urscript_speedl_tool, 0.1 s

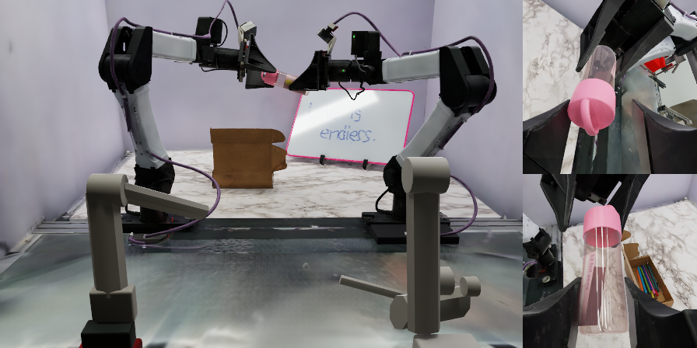R 92 139 1283, -97 1 23, 23 9 97, 40. L 23 115 1291, 99 11 -1, 6 -65 -76, 61. Camera 461, 0 29 96, 100 0 0

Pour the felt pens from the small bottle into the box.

speedl(in_tool([0.016, -0.006, 0.001, 0.04, 0.02, -0.04]), a=5) # right
rq_move(255) # right
speedl(in_tool([0.000, 0.000, 0.000, 0.00, 0.00, 0.00]), a=5) # left
rq_move(79) # left
